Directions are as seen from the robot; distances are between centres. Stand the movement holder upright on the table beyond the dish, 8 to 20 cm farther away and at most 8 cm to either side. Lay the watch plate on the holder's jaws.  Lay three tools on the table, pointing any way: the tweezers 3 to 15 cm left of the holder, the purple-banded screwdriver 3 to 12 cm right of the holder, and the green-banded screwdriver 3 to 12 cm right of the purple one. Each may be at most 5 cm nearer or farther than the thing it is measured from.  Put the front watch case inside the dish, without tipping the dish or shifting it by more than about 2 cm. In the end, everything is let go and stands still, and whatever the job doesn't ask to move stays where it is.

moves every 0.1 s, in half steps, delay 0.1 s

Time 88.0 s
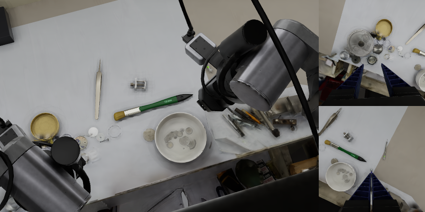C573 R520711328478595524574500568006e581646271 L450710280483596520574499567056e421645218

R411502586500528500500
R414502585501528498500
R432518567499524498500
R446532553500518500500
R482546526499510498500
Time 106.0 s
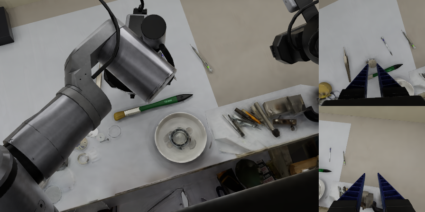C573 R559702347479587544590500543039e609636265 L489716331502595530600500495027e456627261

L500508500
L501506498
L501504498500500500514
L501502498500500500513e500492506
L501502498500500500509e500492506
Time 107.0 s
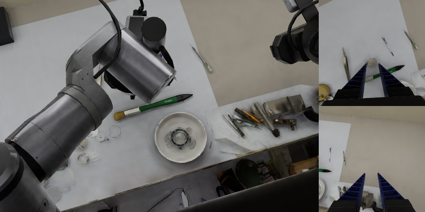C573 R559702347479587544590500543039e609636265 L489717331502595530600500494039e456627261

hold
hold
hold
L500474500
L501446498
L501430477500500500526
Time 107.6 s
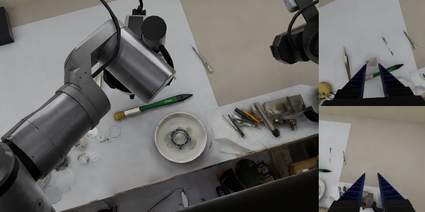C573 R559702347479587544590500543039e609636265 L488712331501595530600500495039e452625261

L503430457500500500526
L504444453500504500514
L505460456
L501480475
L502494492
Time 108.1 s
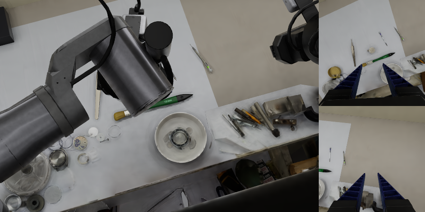C573 R559702347479587544590500543039e609636265 L489700322502595530600500494064e442622260

hold
hold
hold
hold
hold
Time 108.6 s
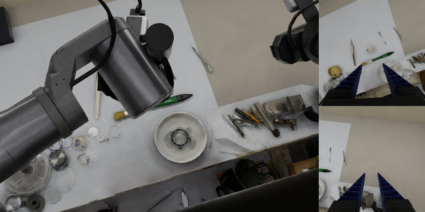C573 R559702347479587544590500543039e609636265 L489699322502595530600500494064e441622260

hold
hold
hold
hold
hold
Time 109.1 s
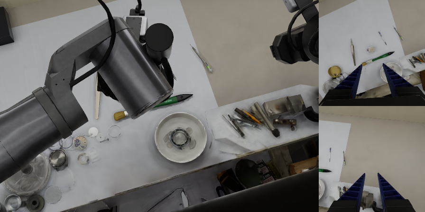C573 R559702347479587544590500543039e609636265 L489700322502595530600500495064e441622260

hold
hold
hold
hold
hold
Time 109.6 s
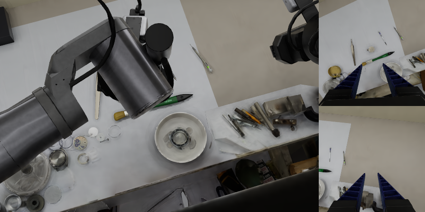C573 R559702347479587544590500543039e609636265 L489700322502595530600500495064e441622260

done
